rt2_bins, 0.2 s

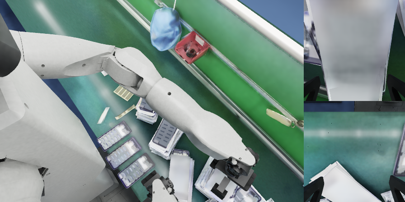R 232 -237 90, 0 0 -100, -5 100 0, 89. L 477 -337 175, 11 -15 -98, -24 96 -17, 89. Camera 202 -232 940, 25 35 -90, 82 -58 0

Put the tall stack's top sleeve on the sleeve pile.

0 128 128 128 128 128 128 0 130 130 123 128 128 128 0
